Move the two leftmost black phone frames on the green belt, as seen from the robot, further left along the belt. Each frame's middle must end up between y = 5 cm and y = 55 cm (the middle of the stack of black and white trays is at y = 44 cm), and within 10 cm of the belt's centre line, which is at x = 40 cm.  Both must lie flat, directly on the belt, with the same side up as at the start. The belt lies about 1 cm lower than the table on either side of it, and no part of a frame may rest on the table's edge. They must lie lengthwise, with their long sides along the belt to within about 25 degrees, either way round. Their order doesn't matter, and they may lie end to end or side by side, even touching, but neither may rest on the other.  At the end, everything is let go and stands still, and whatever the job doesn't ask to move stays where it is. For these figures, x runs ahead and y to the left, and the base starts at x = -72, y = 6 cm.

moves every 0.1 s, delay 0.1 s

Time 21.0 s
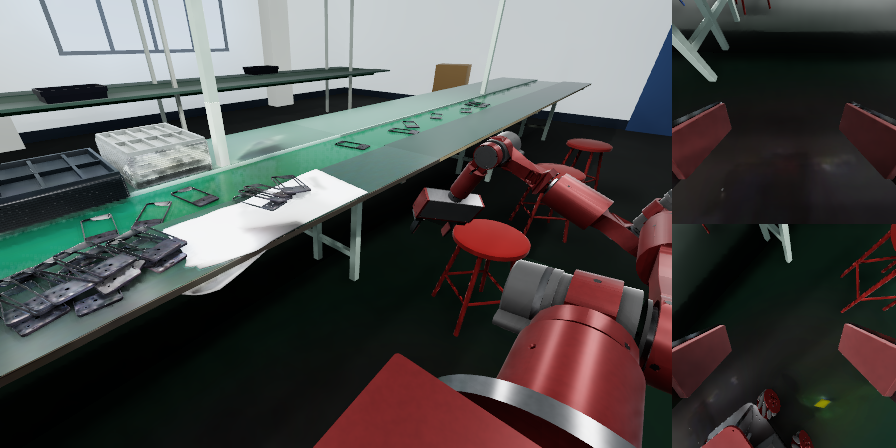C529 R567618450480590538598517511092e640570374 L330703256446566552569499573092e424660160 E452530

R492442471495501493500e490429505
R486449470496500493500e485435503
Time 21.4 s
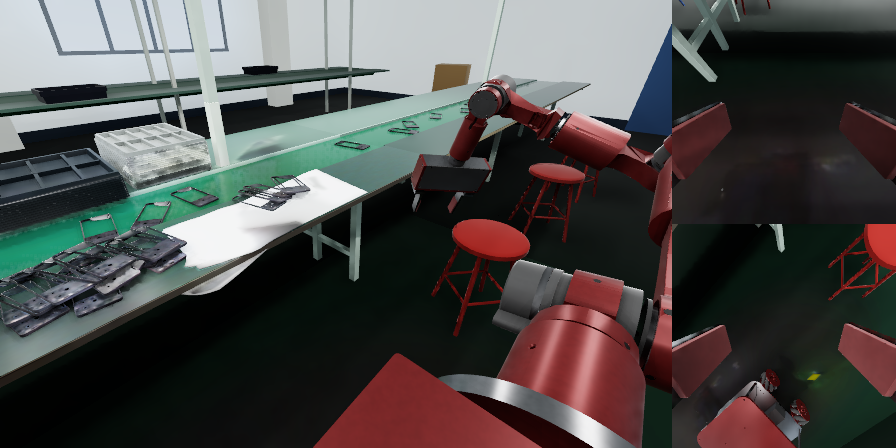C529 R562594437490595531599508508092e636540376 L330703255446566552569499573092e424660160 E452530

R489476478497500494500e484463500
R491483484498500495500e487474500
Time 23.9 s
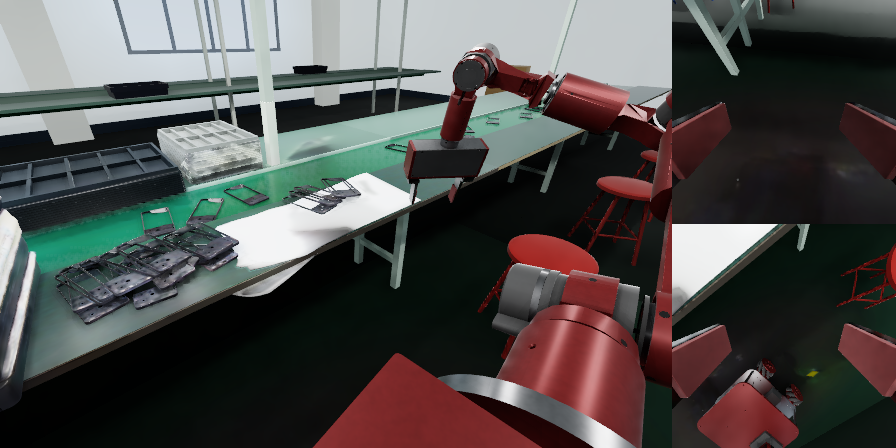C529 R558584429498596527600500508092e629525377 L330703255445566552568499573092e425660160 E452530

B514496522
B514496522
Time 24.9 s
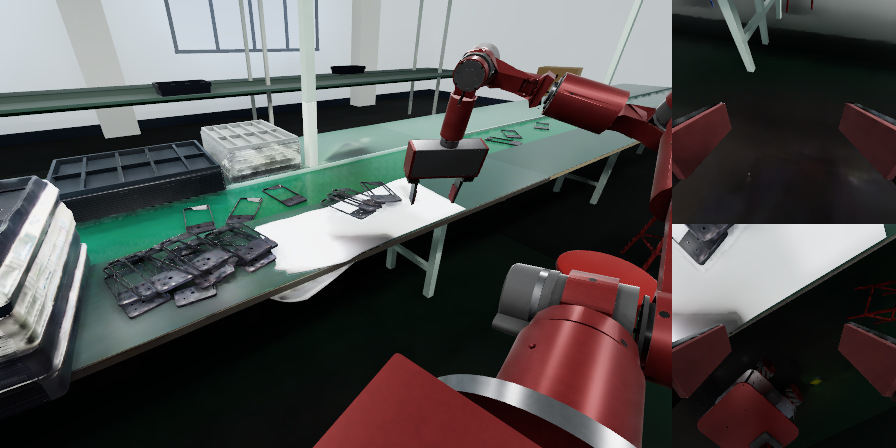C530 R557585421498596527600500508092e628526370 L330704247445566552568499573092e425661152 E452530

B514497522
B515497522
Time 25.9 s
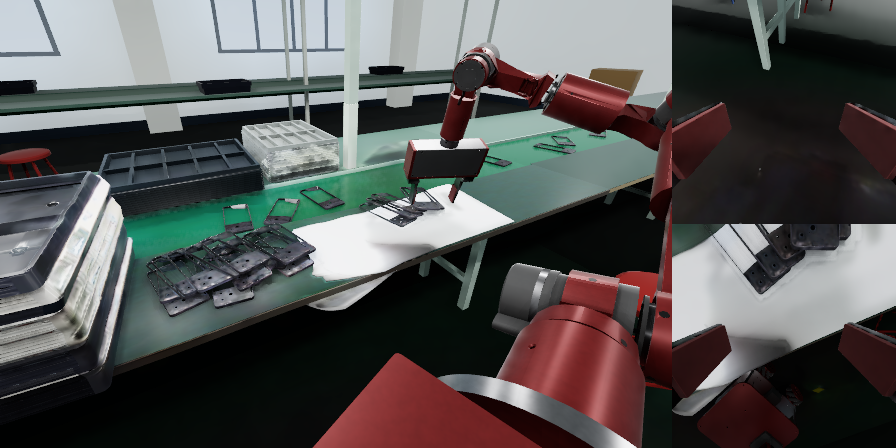C530 R558587428498596527600500508092e629527376 L331706253445566552568499573092e426662159 E452530

B515499522
B515499522
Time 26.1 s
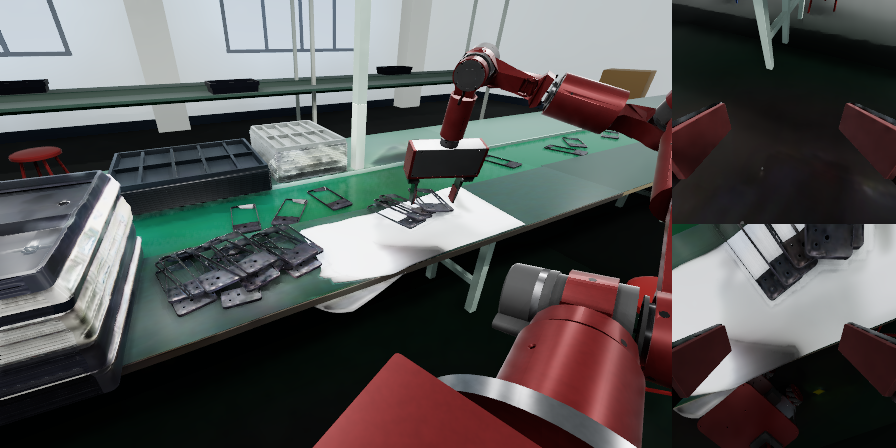C530 R558581424498596527600500508092e629521372 L330700250445566552568499573092e425656156 E452530

B515498522
B515498522
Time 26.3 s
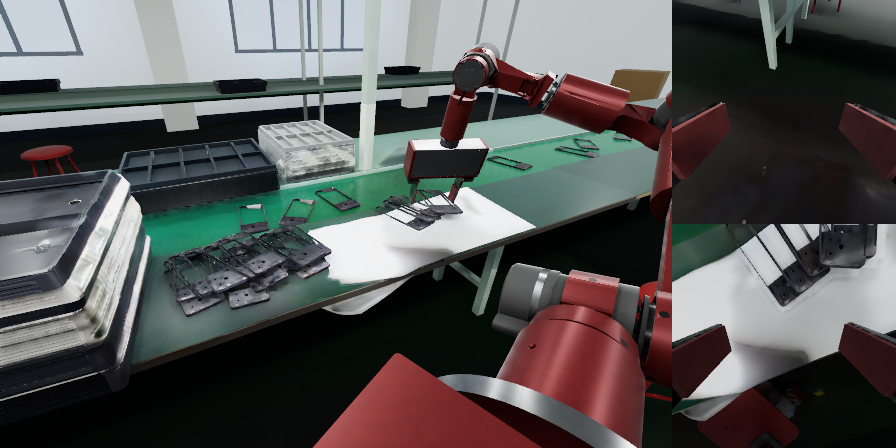C529 R559582427498596527600500508092e630523375 L330701254446566552569499573092e425658159 E452530

B515498523
B515499522
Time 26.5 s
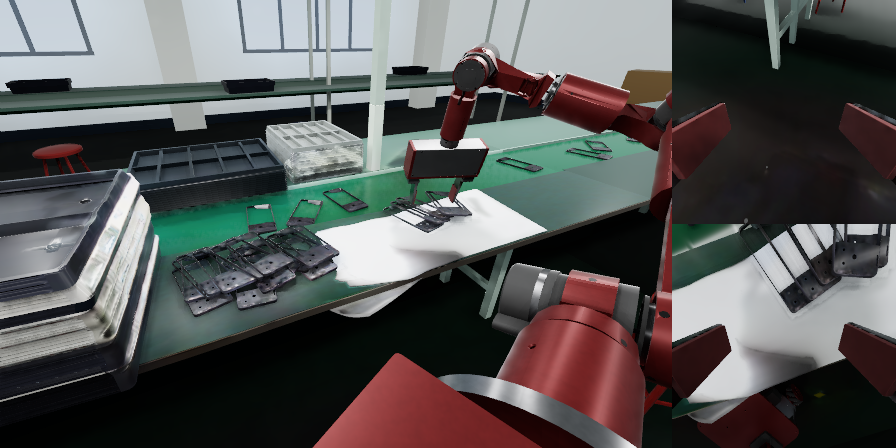C530 R559585426498596527600500508092e630525374 L331704254446566552569499573092e425660158 E452530

B515499522
B515499522
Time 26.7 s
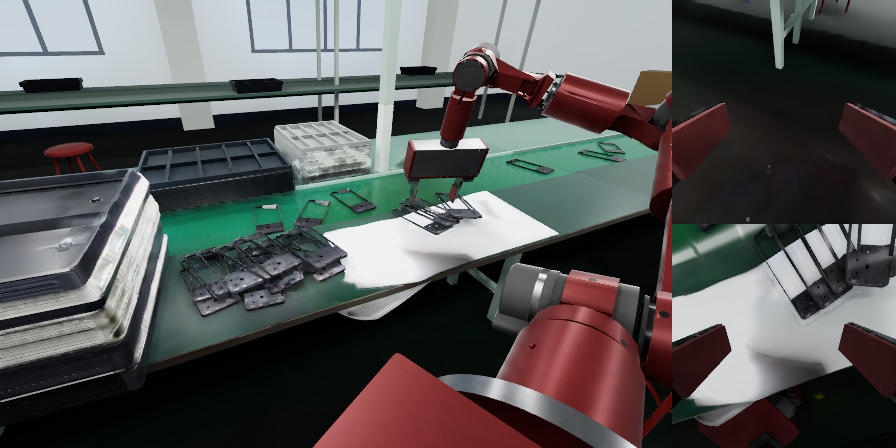C530 R560583424498596527600500509092e631523372 L333702249445566552568499574092e429658155 E452530

B515498522
B515498522
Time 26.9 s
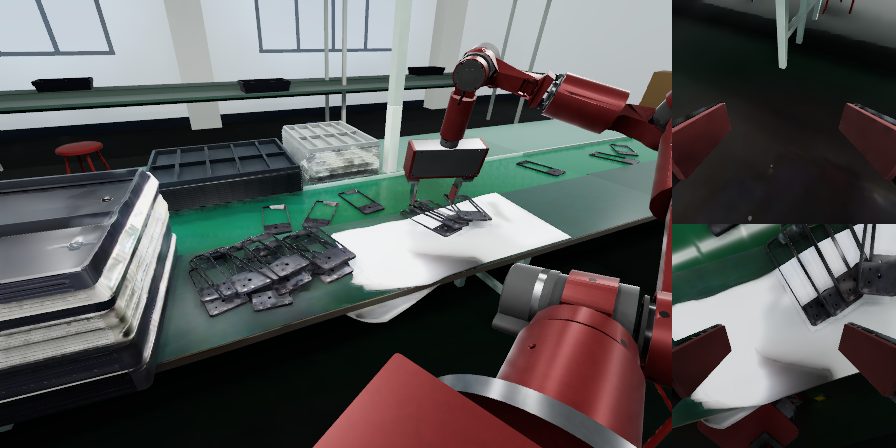C530 R555585426498596527600500509092e627525375 L329704250445566552568499574092e425660157 E452530

B515498522
B515498522
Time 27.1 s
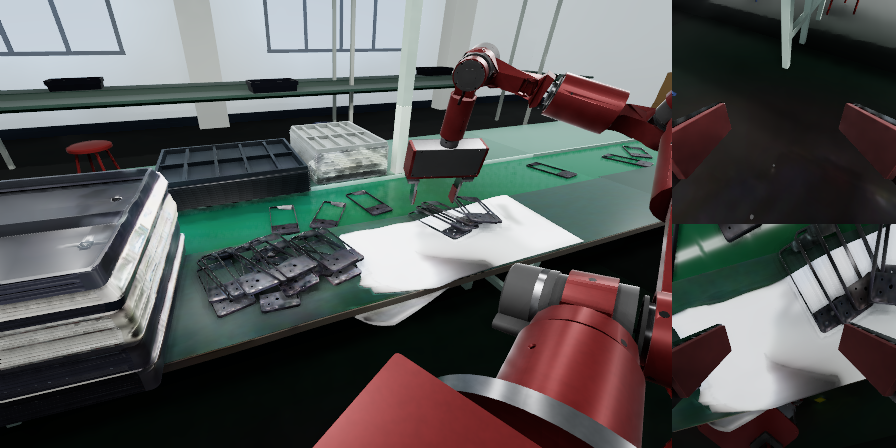C530 R555585426498596527600500509092e627525375 L329704250445566552568499574092e425660157 E452530

B515498522
B515498522
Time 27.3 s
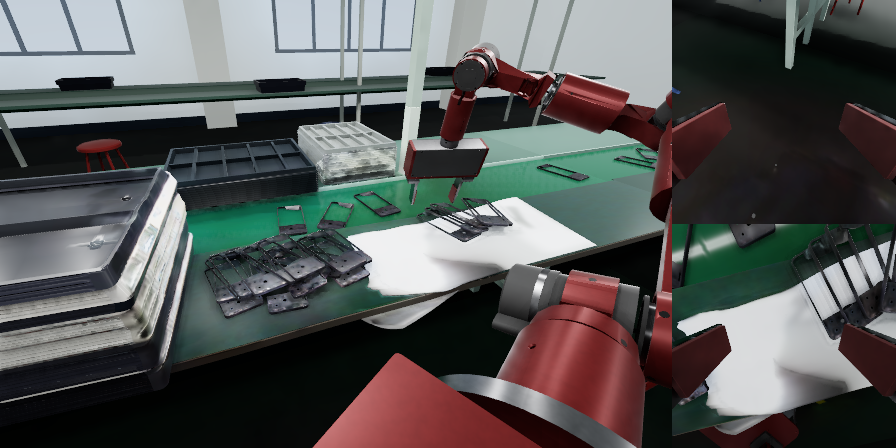C530 R557585428498596527600500508092e628525376 L329704254445566552568499573092e424660160 E452530

B515499522
B515499522
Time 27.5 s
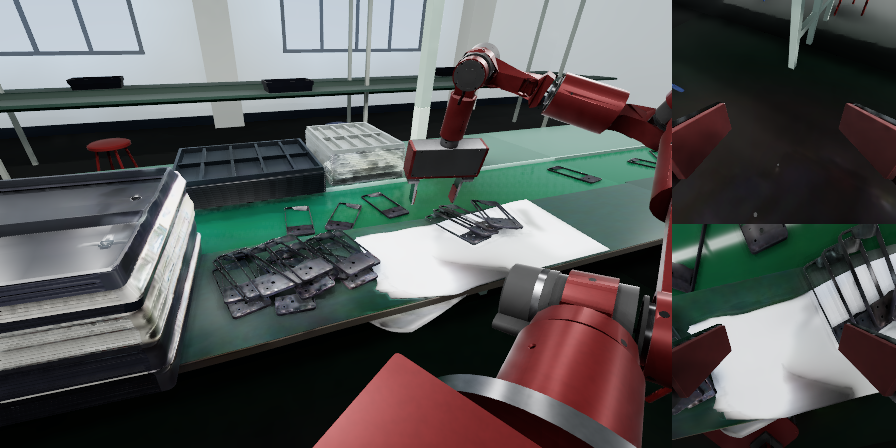C530 R558586428498596527600500508092e629527376 L330705253445566552568499573092e426662159 E452530

B515499522
B515498522
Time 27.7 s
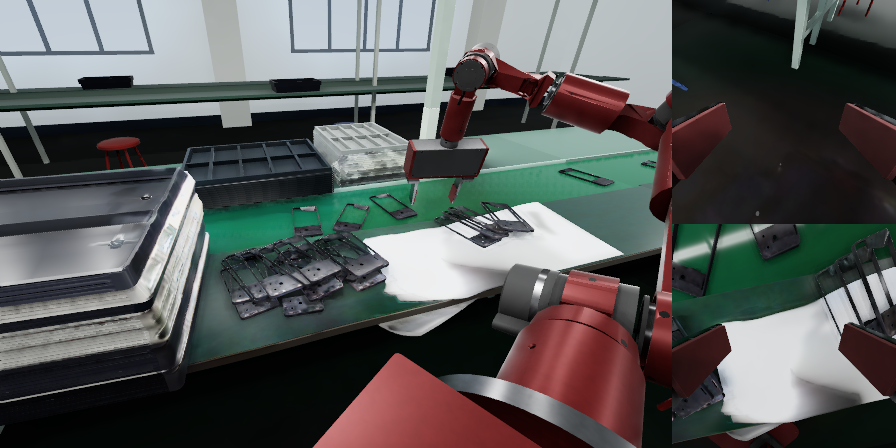C531 R556587429497596527599500510092e628527378 L332706250444566551567499575092e429662157 E452530

B515498522
B515498522
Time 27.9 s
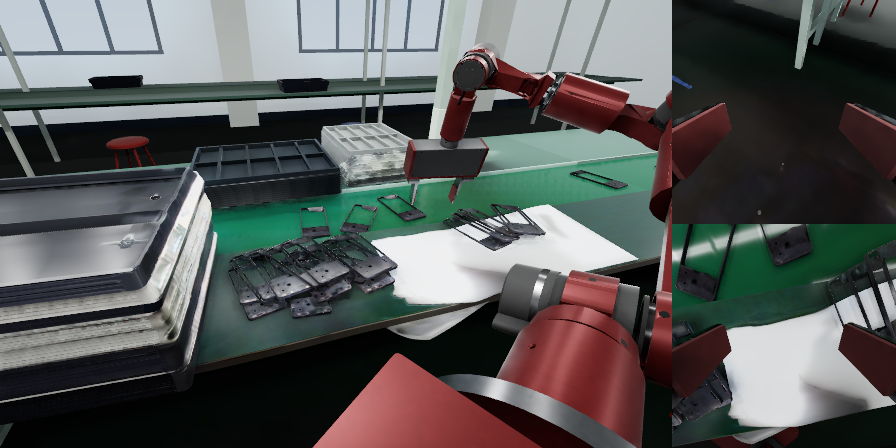C529 R555584429497596527599500510092e627524378 L331703250444566551567499574092e428659158 E452530

B515498522
B515498522
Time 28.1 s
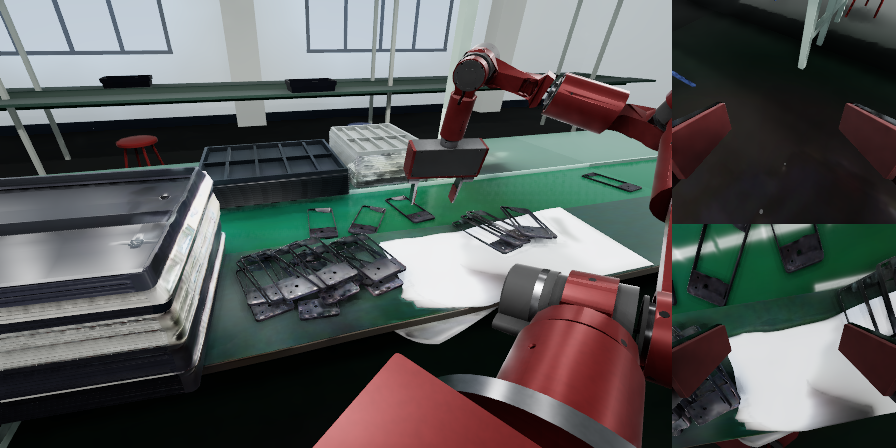C530 R558581430498596527600500509092e629521379 L331699255445566552568499573092e427656161 E452530

B515498522
B515498522
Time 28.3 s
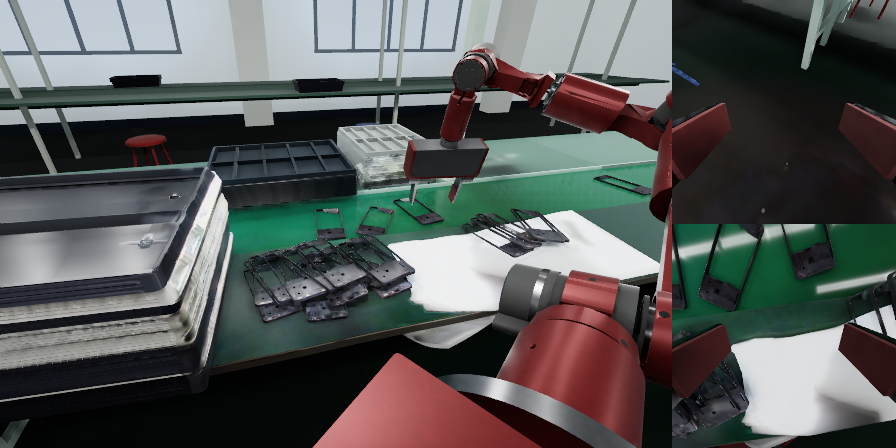C530 R559586425498596527600500507092e630526372 L330705254446566553569499572092e424661158 E452530

B515498522
B515498522
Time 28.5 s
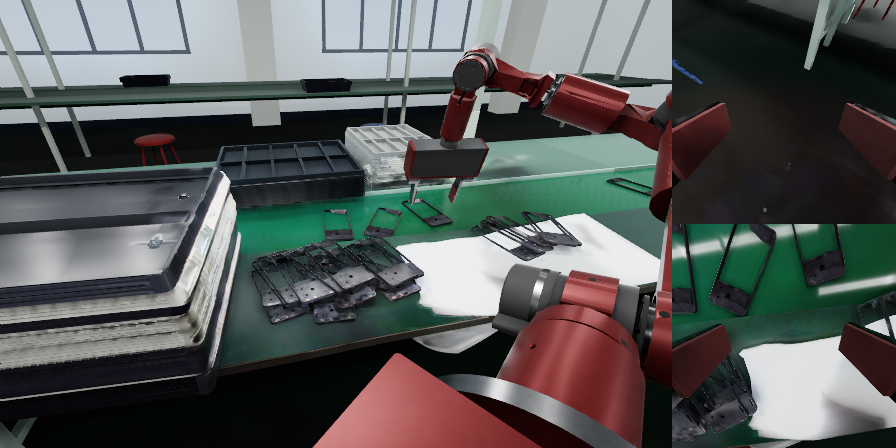C530 R559586425498596527600500507092e630526372 L330705254446566553569499572092e424661158 E452530

B515498522
B515499522
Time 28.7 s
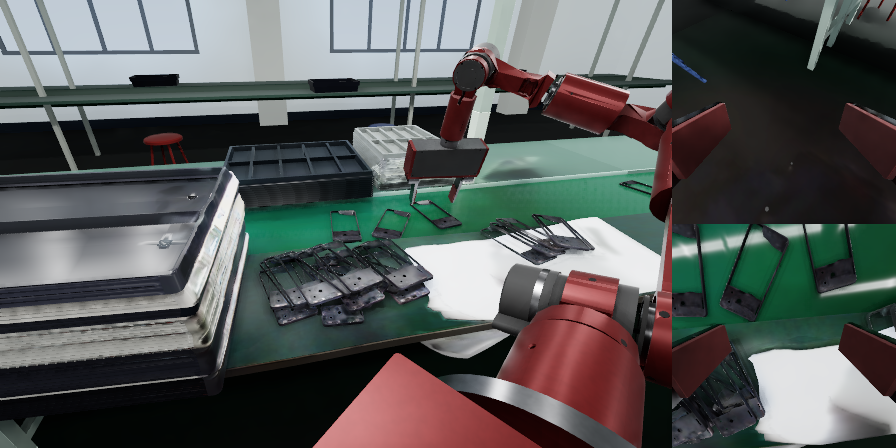C530 R557588425498596527600500509092e629529374 L331707250445566552568499573092e426664156 E452530

B515499522
B515498522
